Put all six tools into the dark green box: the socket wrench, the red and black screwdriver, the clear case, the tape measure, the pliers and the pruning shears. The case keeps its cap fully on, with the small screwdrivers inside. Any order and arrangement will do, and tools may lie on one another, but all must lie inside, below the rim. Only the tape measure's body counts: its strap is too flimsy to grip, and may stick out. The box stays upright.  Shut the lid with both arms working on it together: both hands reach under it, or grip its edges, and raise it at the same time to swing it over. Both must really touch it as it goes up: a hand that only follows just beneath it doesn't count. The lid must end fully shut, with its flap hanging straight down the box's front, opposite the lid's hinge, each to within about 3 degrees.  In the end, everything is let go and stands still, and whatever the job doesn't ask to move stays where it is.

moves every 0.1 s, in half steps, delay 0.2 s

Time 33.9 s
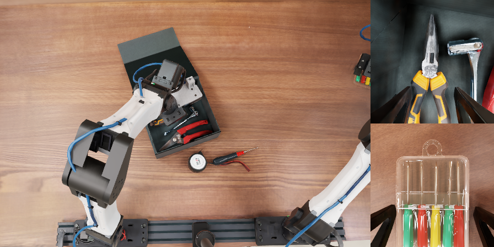C573 R653733365513592537593501463092 L493729331520596519551507414051

L495368515514492493505
L493360515517484489505
L489388464521466482515
L484422414521450475512
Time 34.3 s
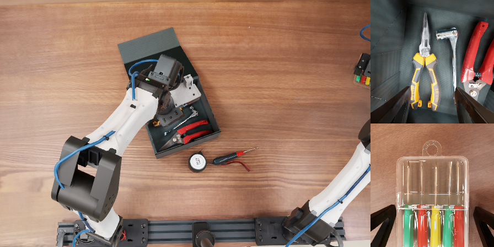C573 R653733365513592537593501463092 L491716327519597517551505414054

L479468359514442474517
L483502340510438475512
L481520347507438478515
L476520362508434480510
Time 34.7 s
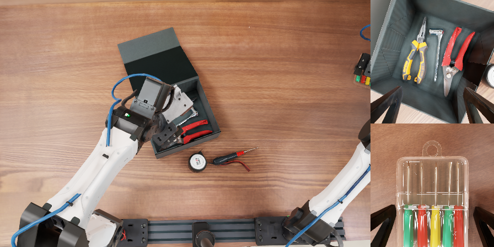C573 R653733365514592537593501463092 L489704311527590533567507426075

L476514402507440485509
L473510435507446489505
L475504477505456496500
L476506498504468501500
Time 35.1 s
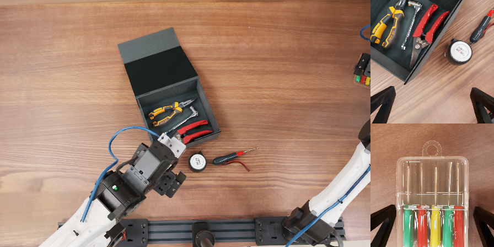C573 R653733365514592537593501463092 L489706285531585542581500441091

L481502511503478503500
L484502508504486505500
L486500507504490505500
L487500507505492507500
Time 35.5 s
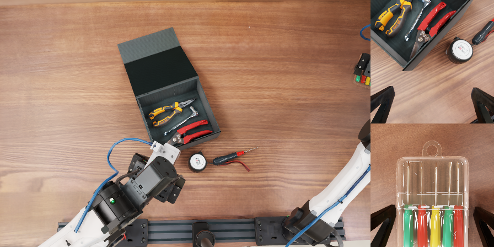C573 R653733365514592537593501463092 L487707283528584546588497452092

L489502506502496506500
L492500503
L496500501
hold
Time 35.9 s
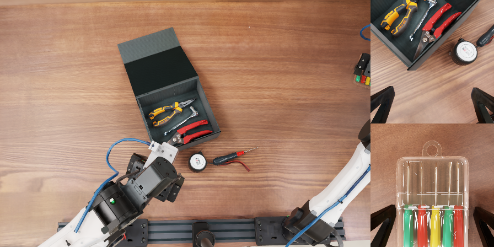C573 R653733365514592537593501463092 L486707284525584548589499455092

hold
hold
R500500500500500500460
R500502500500500500460
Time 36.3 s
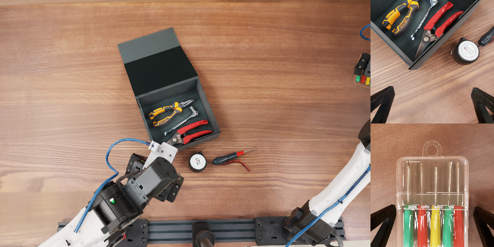C573 R653733365514592537593501463092 L486707284525584549590500456092

R500502500500500500460
R499500498500500500460
R500500500500500500460
hold
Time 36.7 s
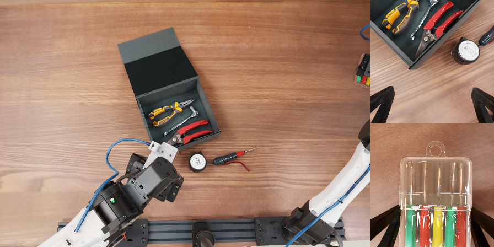C573 R653733365514592537593501463077 L486707284524584548590500456092

R500472500500496500490
R498446501500492500490
R466424493500470500490
R435410489504448499490
R384410478505430502490
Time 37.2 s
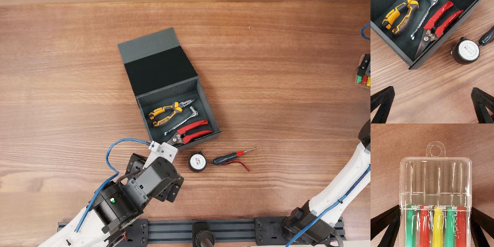C573 R652731364511593534594502465077 L486707284524584548589500455092

R344412473508420504490
R320428467506416506490
R314444460503414509490
R317454453502416512490
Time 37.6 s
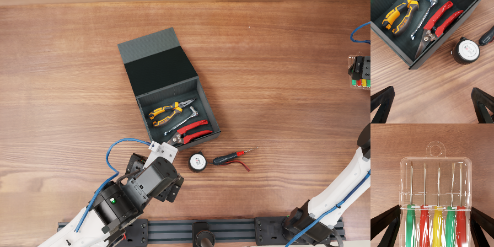C573 R635720359500594533600502495077 L486707284524584548589500455092

R323456451502416512490
R323454451504418511490
R324452453506418511490
R322452449505418513490
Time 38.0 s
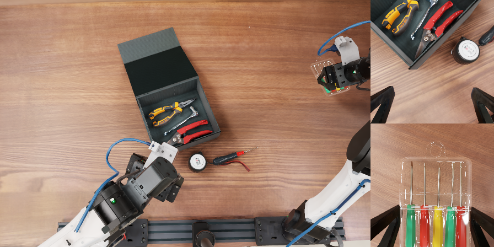C573 R607715352482595526593508536077 L486707284524584548589500455092

R324454446503418514490
R325458446503420514490
R327460443503422514490
R327462443501422515490
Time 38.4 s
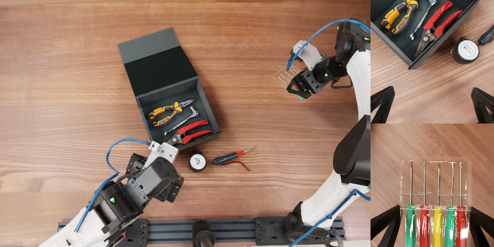C573 R578708345470594513569512572077 L486707284525584548589500455092

R329464442502424516490
R330466453504424518490
R331474454502426518490
R330492453498426518490
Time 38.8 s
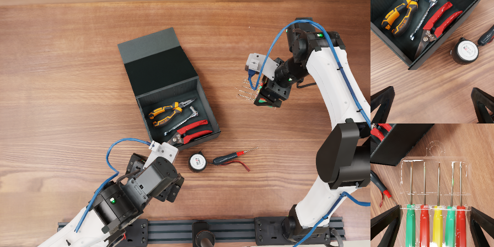C573 R550704335464593495532517593077 L486707284525584548589500455092

R329512449493426515490
R339518449490430514490
R347514453492434513490
R381508464494448513490
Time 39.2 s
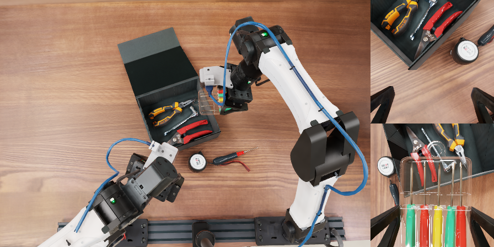C573 R522702327466592479491518598077 L486707284525584548589500455092

R410506473494460513490
R452506483493478511490
R476506494495490510490
R489504493494496508490
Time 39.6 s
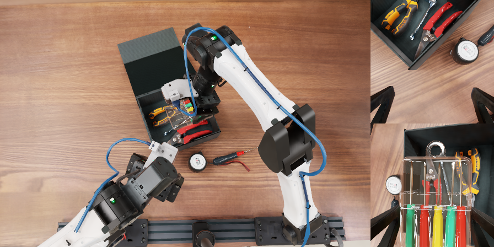C573 R503704321471590468463520591077 L486707284525584548589500455092

R492502494494498506490
R492502494494498506490
R492502494494500506490
R492504494493500505490
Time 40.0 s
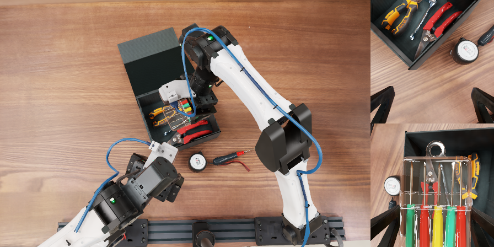C573 R502704321470590468460519590077 L486707284525584548589500455092

R494504496
R497504499
hold
hold
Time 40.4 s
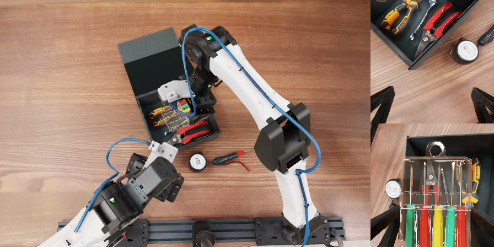C573 R501704321469588465459520589077 L486707284525584548589500455092

hold
hold
hold
R497518497502498499490
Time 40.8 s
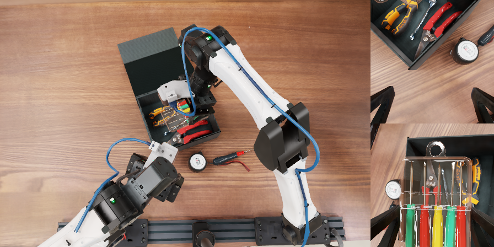C573 R501704320468588465459521589077 L486707284525584548589500455092

R494538494
R496564484
R501578474
R504574471
R505564473
R503544480
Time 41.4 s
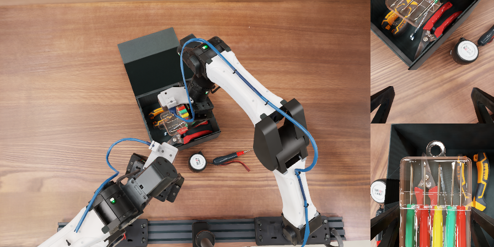C573 R500716320469588465459521589077 L486707284525584548589500455092

R499532485
R499512490
R499506490
R500504487
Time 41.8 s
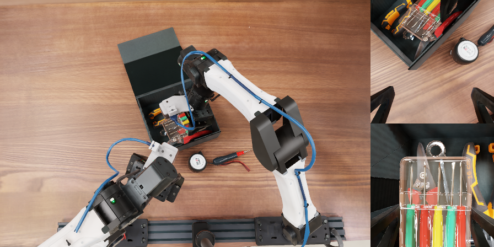C573 R501725319469588464458521588077 L486707284525584548589500455092

R500502487
R500502487
R500502489
R499498492
R499494496
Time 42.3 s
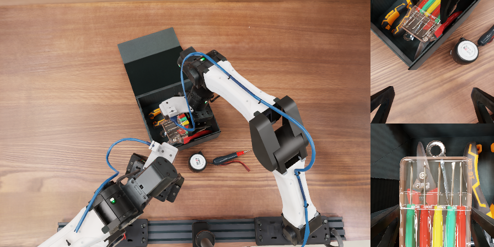C573 R501726318469588464458521588077 L486707284525584548589500455092

R501494497
R501494497
R500492500
R499494503
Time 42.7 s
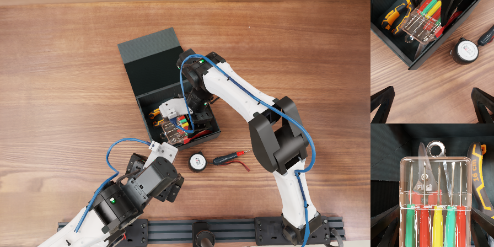C573 R501726317469588464458522588077 L486707284525584548589500455092

R499494504
R501494504
R501494504
R501494504
hold
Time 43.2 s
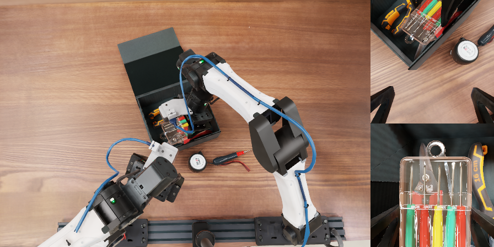C573 R500726317469588464459522588077 L486707284525584548589500455092

hold
hold
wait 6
R499500503500498500514
R499500503500498500509
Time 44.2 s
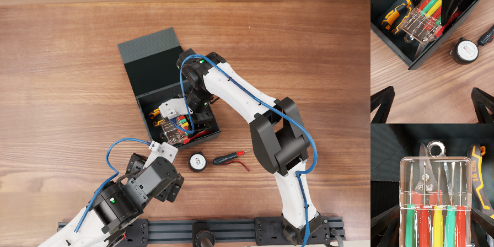C573 R500725317469588465459521589077 L486707284525584548589500455092

R498500505501498502507
hold
R500504500
R499504498
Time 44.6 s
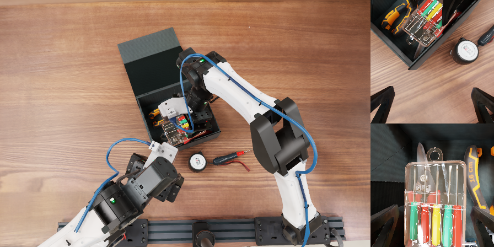C573 R500725317469588465458520589086 L486707284525584548589500455092

R501506497
R501506497
R501506496
R504484501
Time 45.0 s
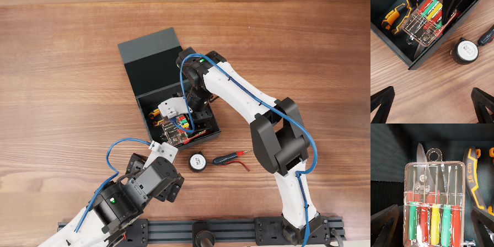C573 R500724318469589466457519588086 L486707284525584548589500455092

R511462507
R512438517
R515426524
R520414527506502500494 L521508505
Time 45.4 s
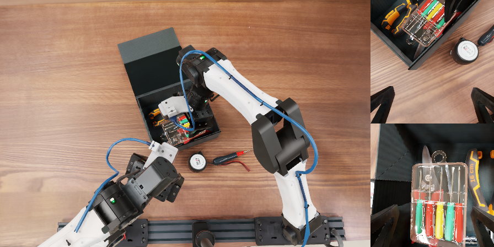C573 R501720317470588463457522588086 L486707284525584548589500455092

R525408527512502498494 L543516512
R569440509518504496488 L566524519
R614472493523506494490 L576526522
R653496471522506490487 L582524526504494501495
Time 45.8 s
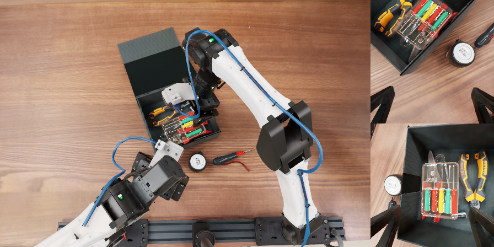C573 R504706320469589465458520589078 L490709285525585547589499453092

R662508461521504488491 L580522529504492501495
R658522456521500488488 L575520526506492500495
R658530454521500486492 L573518527506492498500
R648528456519498487489 L547522519506492498500
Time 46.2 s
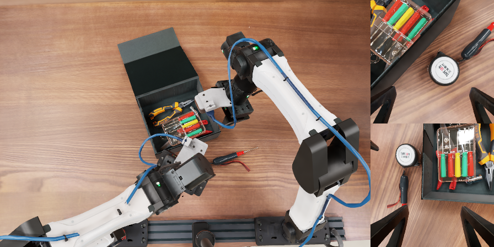C573 R527704316470592476464512593060 L505715288524586545588500453087

R638526457517496488493 L524526513504494499500
R607522466514494491494 L506516506504494501500
R579520472510494492500 L499512503
R545516482506494494500 L496508501
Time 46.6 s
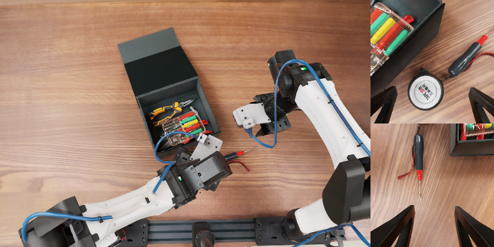C573 R551708310473595486468505595047 L513719291525585546589499454086

R522512486504494494500 L496504501
R511510490502496495500 L496504501
R509510490 L496504501
R509510490 L494504500
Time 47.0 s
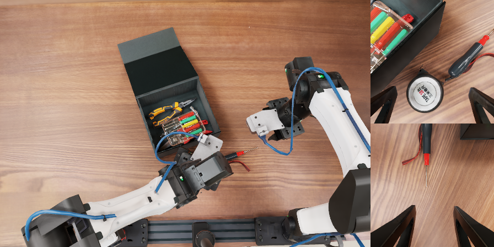C573 R557709309475596489466502594045 L513720291524585547589500455086

R507508491 L494506500
R508506493 L495506498
R505502496 L495506498
R503502497 L494508496
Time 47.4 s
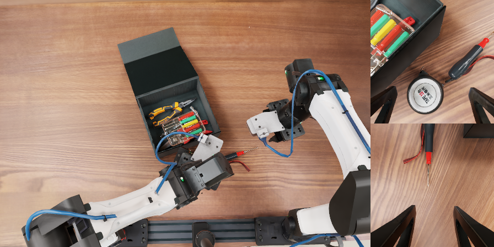C573 R558710308476596489466502594045 L514719291524584549590500456086

L494508496
L495506498
L497504499
hold
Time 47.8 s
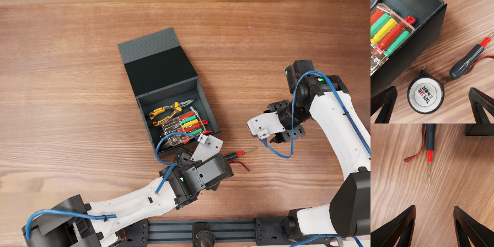C573 R558710307477597489466502594045 L513720291523584549590501456086

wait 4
L499516498
L501532496
L498542494
L495540493
L497532497
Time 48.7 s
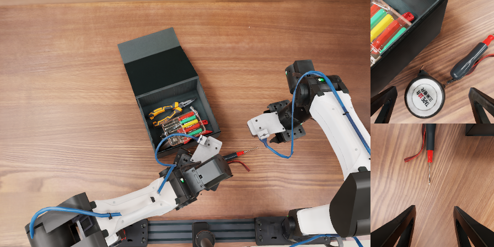C573 R558710307477597489466502594045 L513723291523584549590501456086

L499526498
L499520498
L499514498
L502506499500500500460
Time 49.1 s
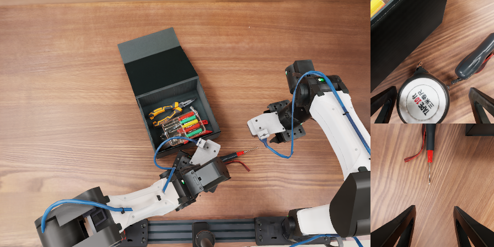C573 R558710307477597489466502594045 L513729291523584548590501456086

L502502499499500498460
L504500499499500498460
L502498499499500498460
L502498499499500498460
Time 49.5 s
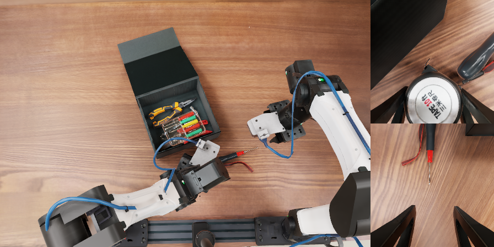C573 R558710307477597489466502594045 L512730291522585548590502456057

L502498499499500498460
L502472499
L502448499
L507402502
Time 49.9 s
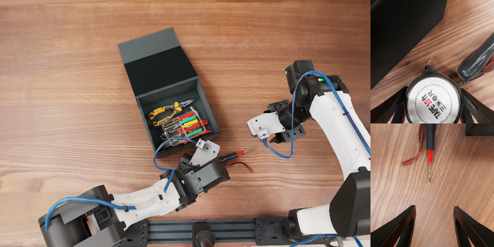C573 R558710307477597489466502594045 L512730291522585548590502456057

L526360512505500490490
L541326526510500480490
L539316533510498480490
L516366579508498482490
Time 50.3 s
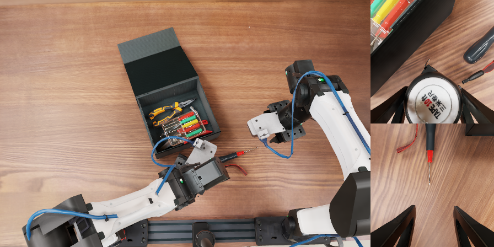C573 R558710307477597489466502594045 L508721288516588545589507456057

L499416628507498485490
R483504493 L476462659506500492490
R467510486 L477484661503508497490
R441516470 L484488650503512497490
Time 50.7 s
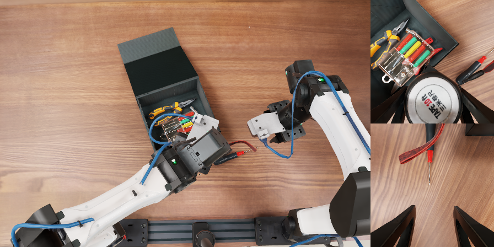C573 R558710307477597490466502594045 L508704302518586548593501462057

R417522459 L488482645504514494490
R410522456 L497474616506514494490
R412522455494508502500 L501470591508514493490
R431516463494510502500 L509466556508514493490
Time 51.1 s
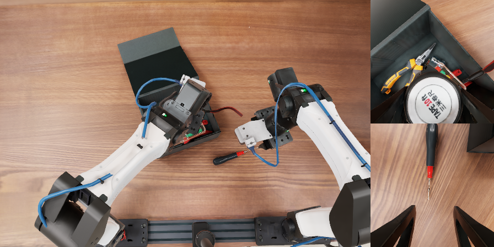C573 R549713303478597491462500593045 L501708325516587547594502465057

R449512470494510500500 L513464538510512492490
R471506483494510500500 L516464526510508492490
R481502490496508501500 L513464525508506493490
R490502495496506501500 L511464524508504493490
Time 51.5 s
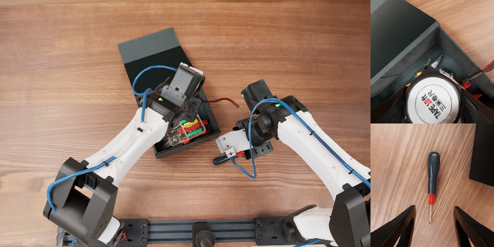C573 R539716298478597490463501593045 L500709332518587546592502461057

R492500494 L511464524508504493490
R492500494 L507472519507502495490
R492500494 L504482511
R492500494 L502490506
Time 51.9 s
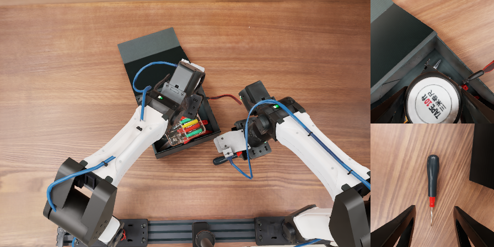C573 R538716298478597490466501594045 L502706334520586548592501460057

R494500496 L501496502
hold
hold
hold
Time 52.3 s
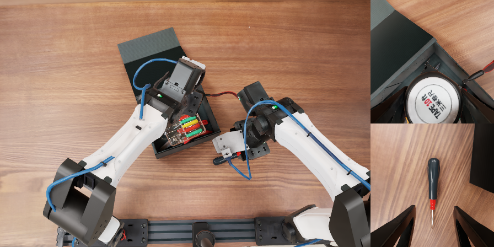C573 R537716297477597490466502594045 L502704335521585549591501459057

hold
R495518498 L499520496
R490536495 L498540494
R488552491499502498500 L499572496
R492560488495504498500 L495608491491500505490
R498554488494506496500 L495622493487500507490
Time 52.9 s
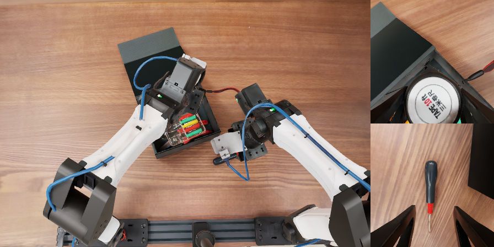C573 R535719298476597492466499594045 L504704337523582553591500459057

R501546491494504496500 L495618493487500507490
R502530495495502498500 L495592493489500506490
R505520496 L495574493489500506490
R505512496 L494552489491500505490
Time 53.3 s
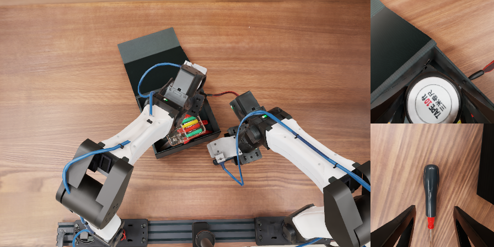C573 R534726297476597491467500594045 L505718340523582552591500459057

R504510499 L492538488493500505490
R504510499 L492524488
R504510499 L492520488
R504508499 L491522486
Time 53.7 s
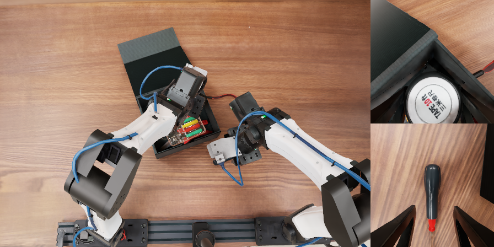C573 R534727296476597491467501594045 L505723340522584550591500459057

R503504501 L491522486
L491522486
L492520488
L495512491
